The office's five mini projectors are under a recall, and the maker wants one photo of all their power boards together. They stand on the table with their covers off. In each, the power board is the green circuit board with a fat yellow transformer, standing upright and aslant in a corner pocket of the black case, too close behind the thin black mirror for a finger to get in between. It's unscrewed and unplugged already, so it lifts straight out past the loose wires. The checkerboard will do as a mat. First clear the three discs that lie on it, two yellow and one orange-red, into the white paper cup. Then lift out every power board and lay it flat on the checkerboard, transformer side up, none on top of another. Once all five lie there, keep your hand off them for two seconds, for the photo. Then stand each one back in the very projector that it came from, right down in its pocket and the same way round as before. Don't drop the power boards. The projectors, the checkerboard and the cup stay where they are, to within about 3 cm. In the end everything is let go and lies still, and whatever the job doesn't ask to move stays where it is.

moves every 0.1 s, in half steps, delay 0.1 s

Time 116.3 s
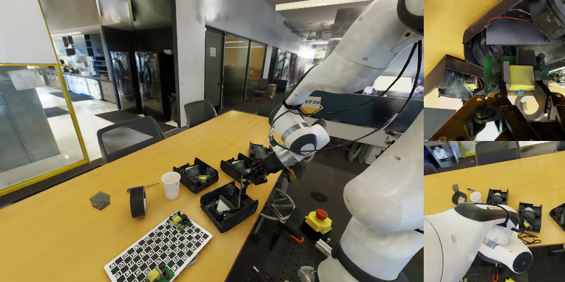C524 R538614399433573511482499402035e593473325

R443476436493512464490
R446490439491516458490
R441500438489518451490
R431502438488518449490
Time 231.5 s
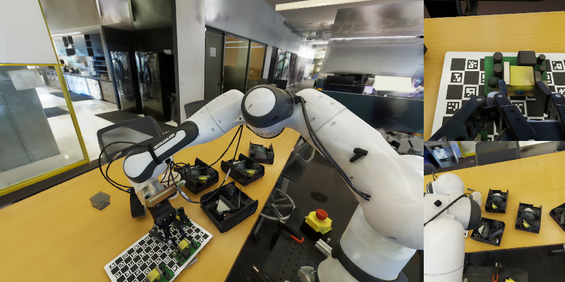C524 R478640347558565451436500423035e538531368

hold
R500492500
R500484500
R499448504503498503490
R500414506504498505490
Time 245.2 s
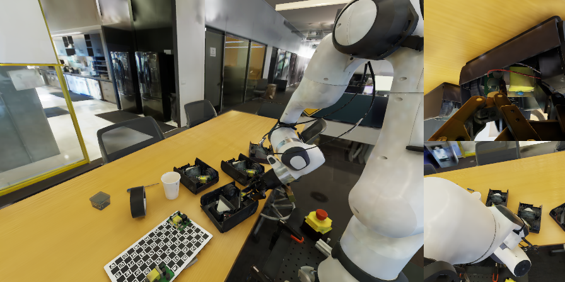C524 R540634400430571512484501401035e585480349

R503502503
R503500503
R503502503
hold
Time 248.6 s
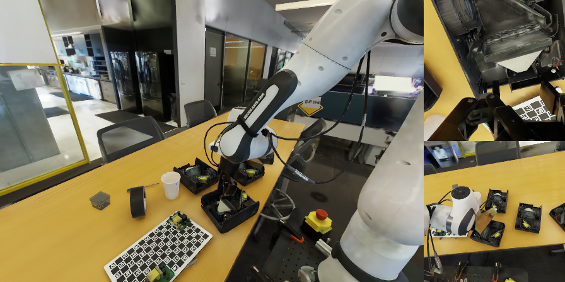C524 R512619384489599499528502404049e582475329

R416510475507478455500
R417510477509478454500
R418512479511478454500
R418512479513480453500
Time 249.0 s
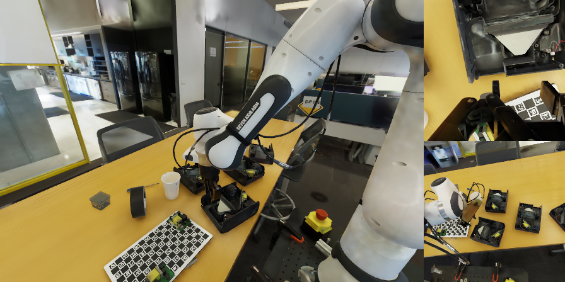C524 R501619379510599505542500409049e574478334

R418514481517480453500
R417516481519480453500
R417518481522478454500
R417520481523478453500e372584511
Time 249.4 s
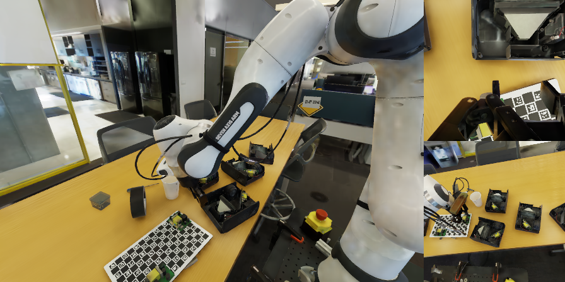C524 R491620374530594517555498416049e562484338

R417522483526480454500e370592499
R418522485529480456500
R419524487531480457500
R419526489534480458500
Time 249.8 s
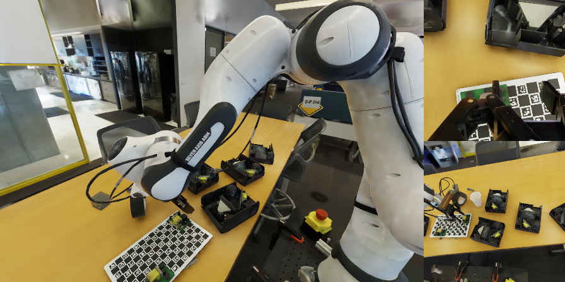C524 R480622369544583533566495425049e547494338

R424530491533482462500
R431530493531484468500
R443528495528488471500
R458518501522494477500
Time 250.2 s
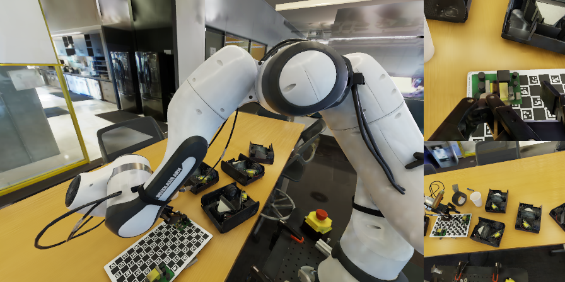C524 R470627366551570550574494433049e533508334

R469516503517498483500
R477512506512500487500
R481510507511500490500
R485508505509500490500
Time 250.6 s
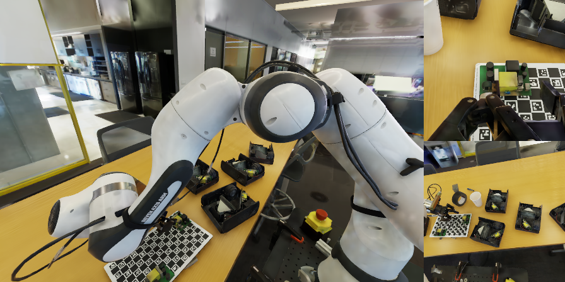C524 R466631365553563556576493435049e526517331

R486508503509500490500
R487506500509498490500
R487508500509498488500
R492504501509498488500
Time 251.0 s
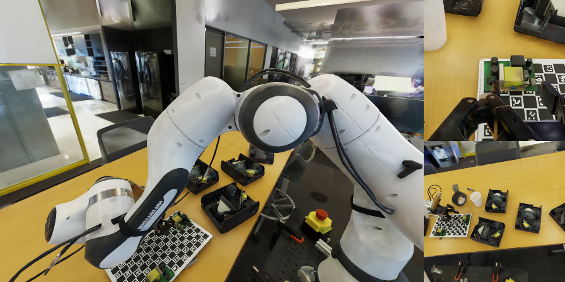C524 R464633365553562558577494436049e524520330

R494498502507500491500
R497494503507500491500
R498490505505502492500
R500488506505502492500
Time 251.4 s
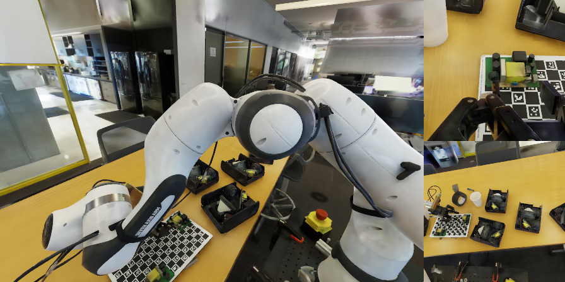C524 R463635365554561559577494436049e523523329

R499490504505500492500
R499494503504500494500
hold
hold
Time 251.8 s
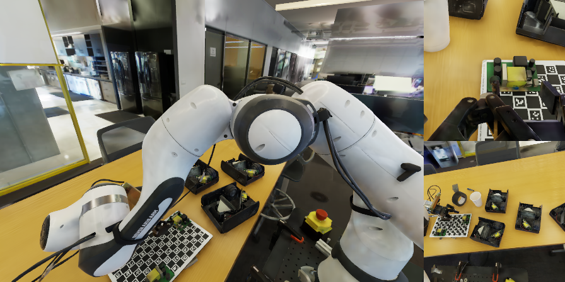C524 R463633366555558560577493436049e522524328

hold
hold
hold
hold
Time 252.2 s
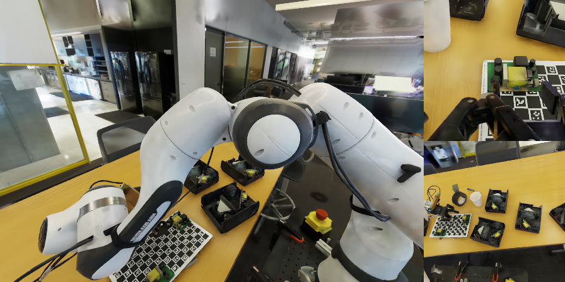C524 R462633366556557561577493436049e522525327

R503500497
R503500497
R506506500
R508512505
R512522510
R516530515
R517536517
R516536515
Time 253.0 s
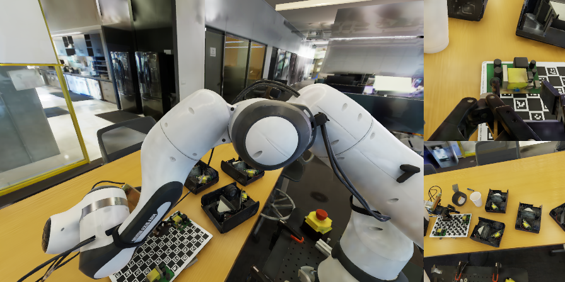C524 R464635367557556560576492436049e522526328

R511530513
R508528510500496506500
R506526511500496506500
R505522509500496506500
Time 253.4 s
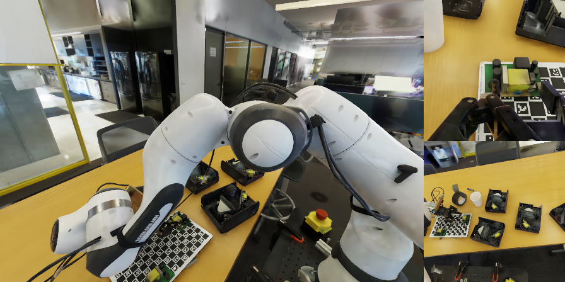C524 R466638368558556560576491435049e521527329

R506522511500496506500
R508524510500498506500
R508522510501498508500
R507522508501498508500
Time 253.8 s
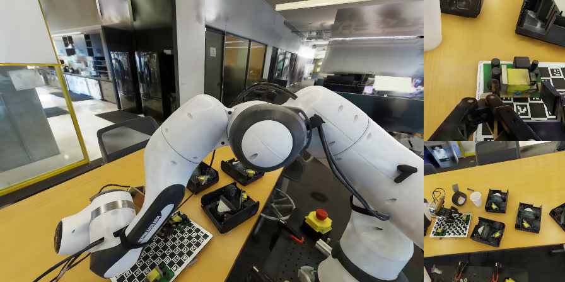C524 R467639369558556560576490435049e521527329

R505518507501498508500
R502514506503498508500
R500512506503498508500
R499512504503498508500
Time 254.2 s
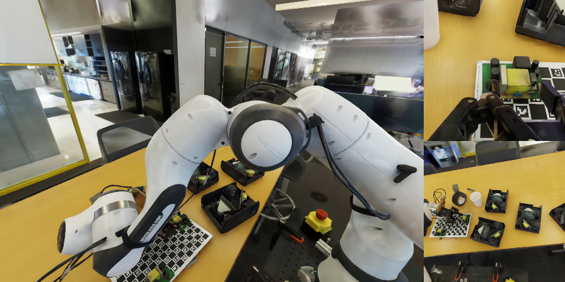C524 R468640369558556559576490435049e521527329

R499512504503498508500
R500510506503496508500
R501506504
R501500502
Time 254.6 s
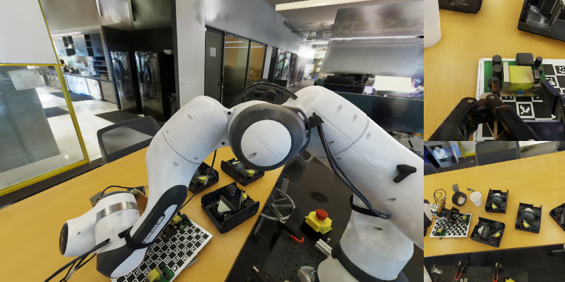C524 R468642370556556560576493436049e521527330

R502492499
R499490498
R499492498
R499496498
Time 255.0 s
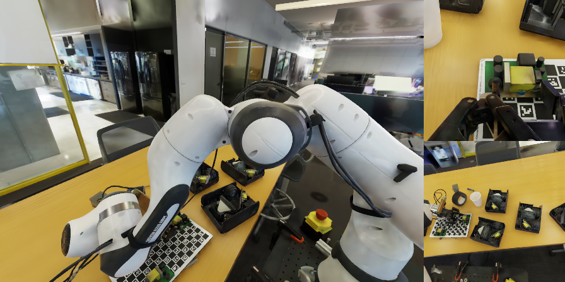C524 R468642370555557561577494436049e522526330

hold
hold
hold
hold
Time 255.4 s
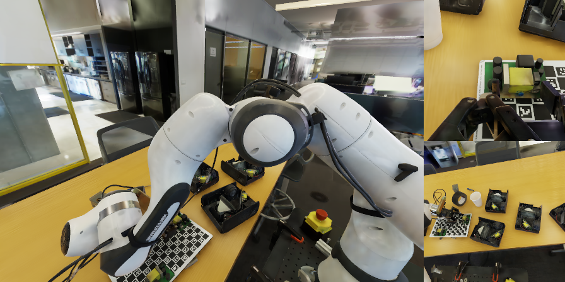C524 R468642370555557561577494437049e522525330

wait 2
R498502501500500500460
R500502500500500500460
R500502500500500500460
R500502500500500500465
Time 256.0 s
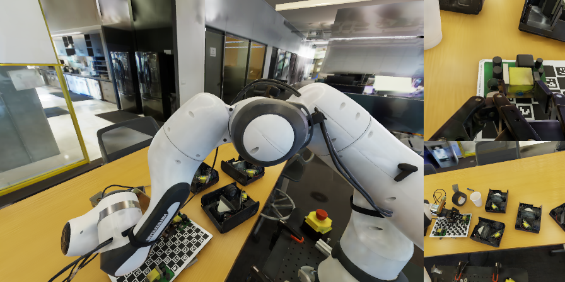C524 R468642370555557561577494437035e522525330

R500502500500500500466
R500502500500500500466
R500502500499500498466
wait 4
R498492501
R498484501
R496450499498502501490
R494414500494502502490
R489388487485508512490
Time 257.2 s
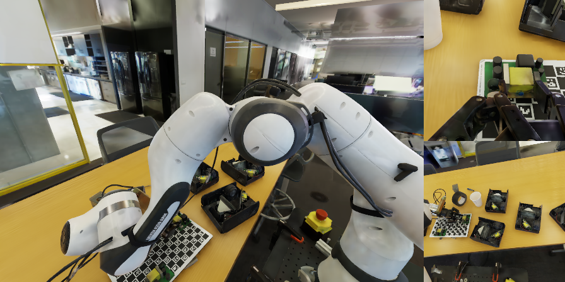C524 R467641370554558561577494437035e523524330

R489374474475514520490
R492382456469518526490
R492398448464520530490
R490418438463518533490
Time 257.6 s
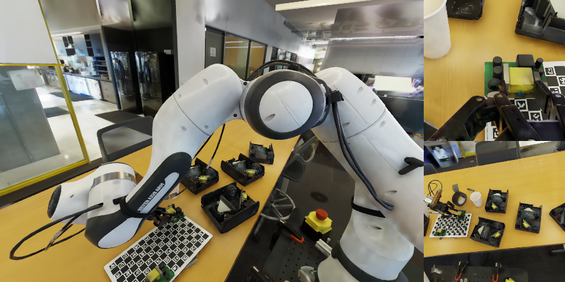C524 R462626367551570551573496432035e528514333

R489434434464518535490
R485446429466518536490
R483450425469518537490
R480454422469520539490
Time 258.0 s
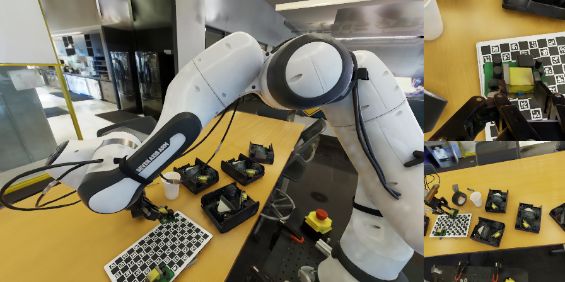C524 R457617358541586532567496426035e536504336

R481456420472522540490
R481460420472524540490
R482462421474524539490
R480466422475524541490
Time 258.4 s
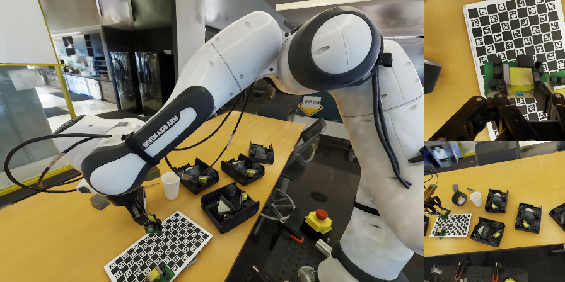C524 R450613346524596515560497420035e543496336

R480468422477524542490
R480472422477526542490
R482472421479526542490
R481474424479526542490
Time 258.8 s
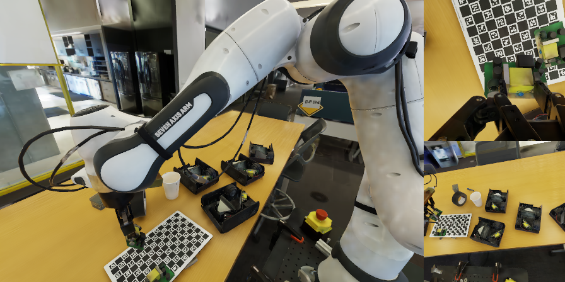C524 R444610334503600500552499415035e549491336

R481476426482526543490
R480480427482526543490
R478482429482526545490
R478486429484526544490
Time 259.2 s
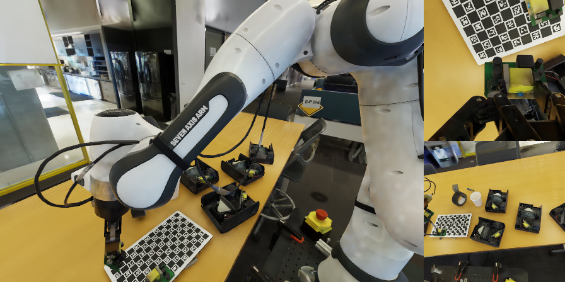C524 R437608322479597490542500409035e553487334

R477490432484526544490
R476496434487526541490
R477502438490522536490
R476506447492520531490
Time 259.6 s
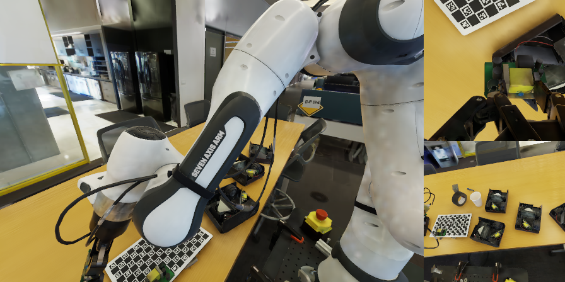C524 R433608310456589486532501405035e553487331

R481504466495514521490
R483514483498510513490
R486518497499506509490
R486520503500504506490
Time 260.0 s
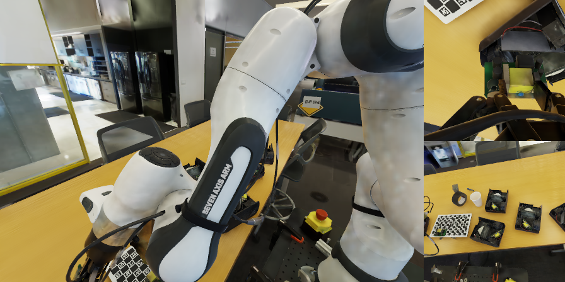C524 R431610303447583486526500403035e549489326

R488520502499504504490
R488518502
R485516499
R485510499
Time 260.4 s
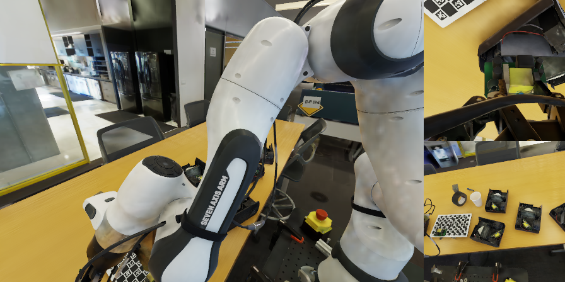C524 R431614303446583486525500403035e547491326

R484508502
R482510504
R483506506501504504490
R483504506
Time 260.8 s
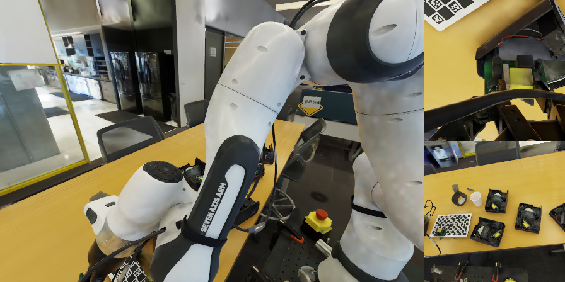C524 R431616302446583486525500403035e545492325

R483500506
R482496504
R483494506
R483494506
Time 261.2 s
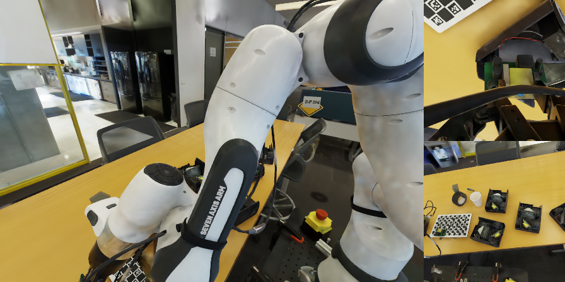C524 R431617302445583486525500403035e545492325

R485496505
R490498502
R494500500
hold
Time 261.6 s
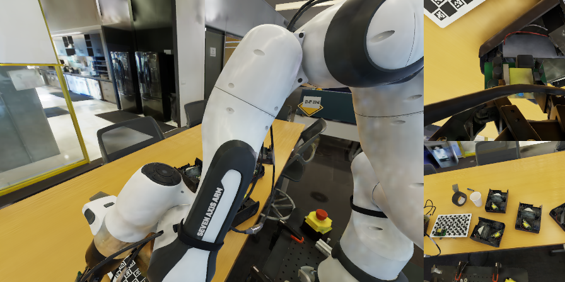C524 R429616303444582487524501403035e544492324

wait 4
R504502501
R506506500
R509512501501500502490
R511516500
R513516500
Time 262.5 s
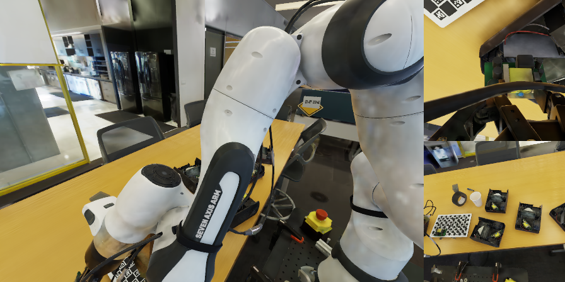C524 R428617303444582487523501403035e543493323

R513518500
R513518500
R511516500
R511518500
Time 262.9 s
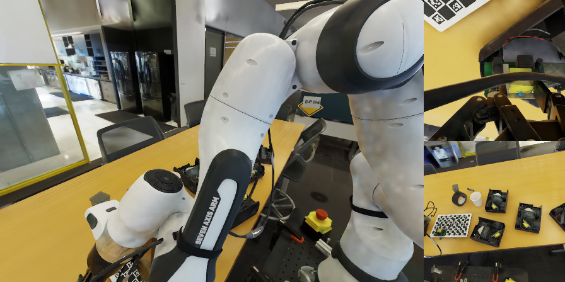C524 R429619303443581487523501403035e542494323

R510518498
R508516499
R509516495
R507514491
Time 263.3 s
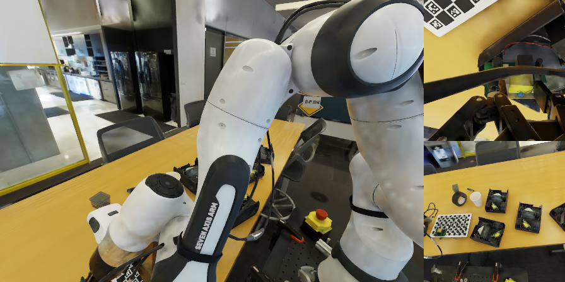C524 R429622303443581487523501403035e541496322

R507512489
R506508487
R503506486
R503504486
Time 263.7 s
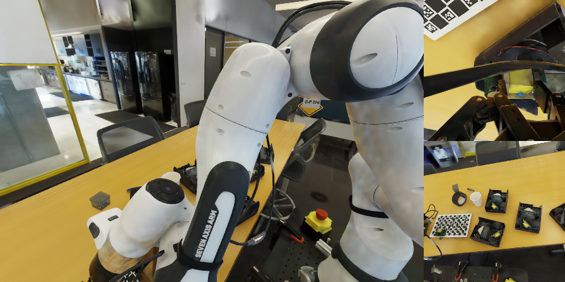C524 R430623301444582487523501403035e540496321

R503502486
R503502484
R502502487
R502506487
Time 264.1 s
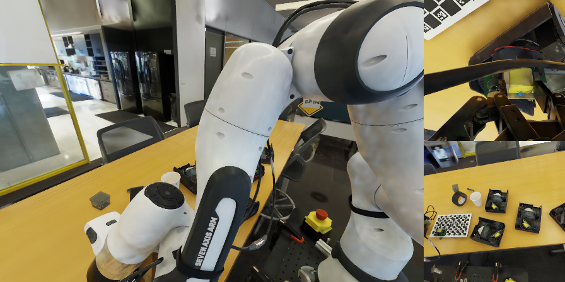C524 R430624298444582487523501403035e539496319

R502508487
R499510492
R499512498
R500510500
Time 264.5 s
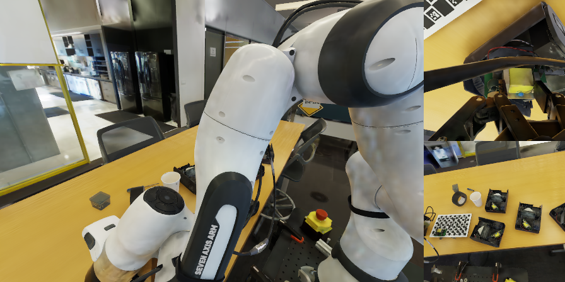C524 R430624296443582487523501403035e539497318

R501508502
R500504500
hold
hold
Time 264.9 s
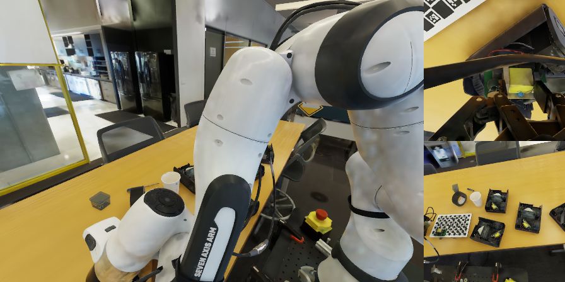C524 R430625296444582487523501403035e538498317

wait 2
R498504501
R496508501
R496514501
R494518502
R494514502
R496516501
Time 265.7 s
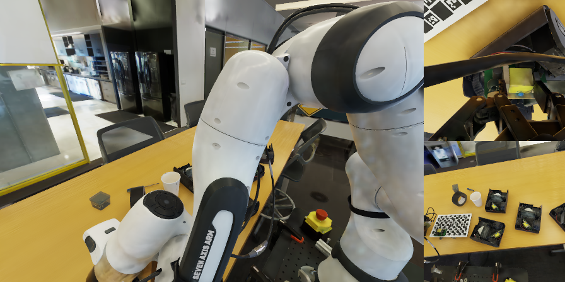C524 R430627297444582487523501403035e537499317

R496516501
R498512501
R498514501
R498516501
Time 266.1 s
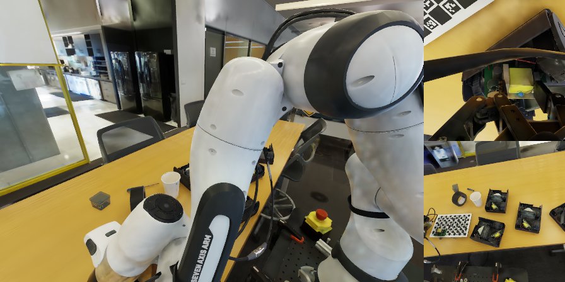C524 R429629297444582487523501403035e536500317

R498512501
R500514500
R501516502
R501512502
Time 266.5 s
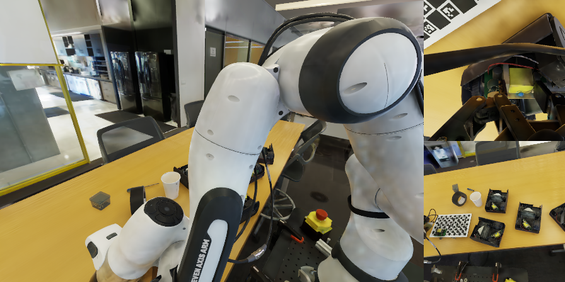C524 R430631297444582487523501403035e535501317

R501512502
R501510502
R501506502
hold
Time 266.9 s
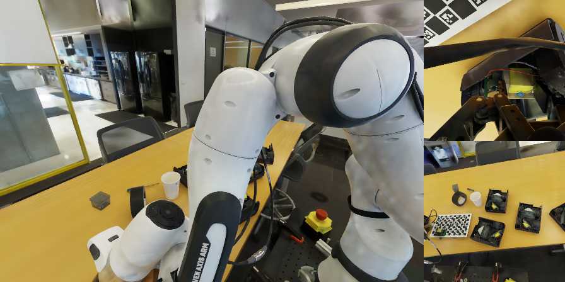C524 R430633297444582487523501403035e534503317

hold
hold
hold
R501500502500500500515
R500500500500500500515
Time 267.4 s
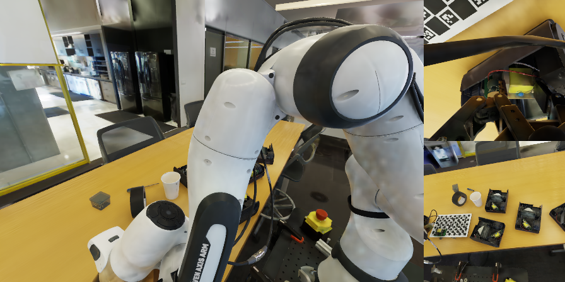C524 R430633297444582487523501403035e534503317

R500500500500500500515
R502502499500500500508
R504504499
R504504499
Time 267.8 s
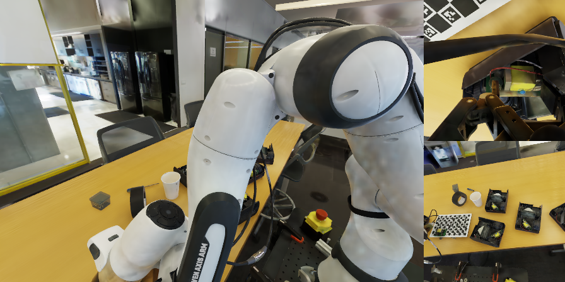C524 R429633297443581488523501403049e534502317

R504504499
R504504499
R504504499
R504504499
R504504499
R510498498
R516492498
R519464499
R524436502
R535422519503508484500
R543416537504518471500
R547428547506524459500
R546440545505528456500
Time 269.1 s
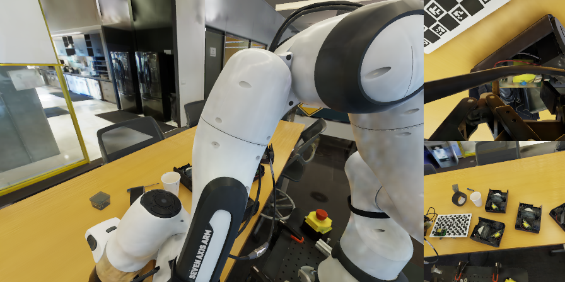C524 R432627300449585491519501402049e539497316

R544454539503532454500
R537468538503534454500
R530476540500534453500
R526480542500536453500
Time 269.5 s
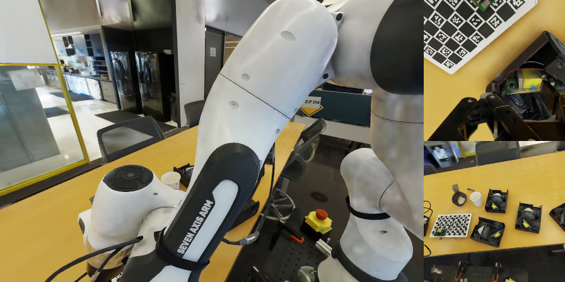C524 R438623305469595498507501400049e546490312

R522482543498536454500
R520484542498536454500
R517488541496536455500
R512494540496536455500
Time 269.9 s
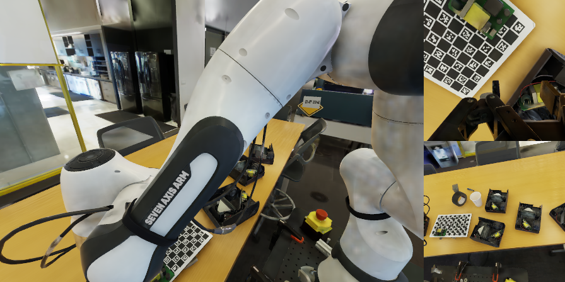C524 R443621310492600500492499400049e546491312

R511498543494534453500
R508500546492536454500
R509502548492536454500
R507502549490536455500
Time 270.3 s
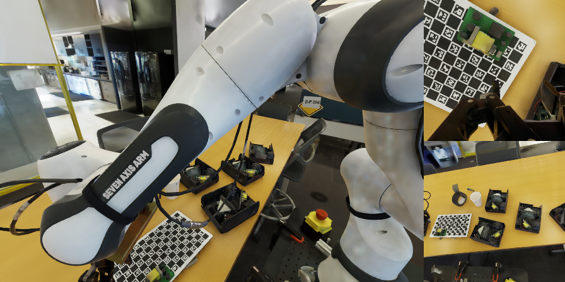C524 R447622314514599495478499403049e541495313

R508502546487536454500
R508502544487536454500
R506504545485536454500
R505504543485536454500
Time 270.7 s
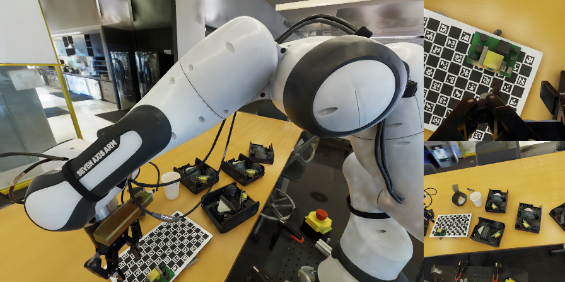C524 R450623319534593484463498407049e533504318

R505506543484536455500
R504508541482534456500
R504512539480534458500
R501514538482532462500
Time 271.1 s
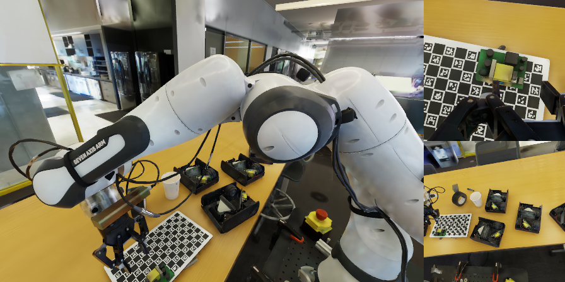C524 R453626323549581469449497414049e525517324

R499510532486526469500
R495508527491520476500
R494504519496516482500
R493500515499512485500
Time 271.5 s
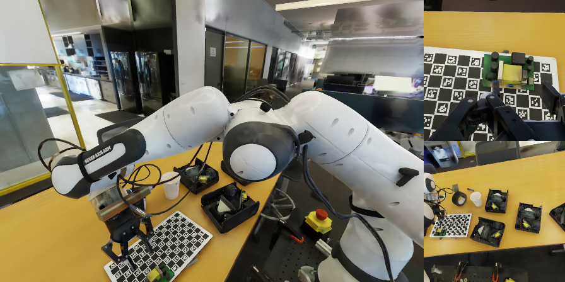C524 R454631327556571456441497420049e521531331

R497496514500512487500
R498494518500512487500
R501494519500512487500
R501492521500510489500
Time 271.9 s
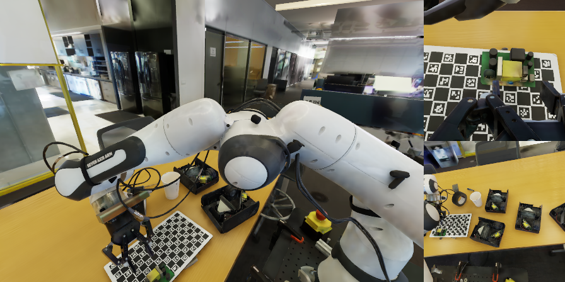C524 R454634326557568453439497421049e519537333

R501486519501510491500
R500482517503508490500
R501478515503508490500
R501476515504508492500
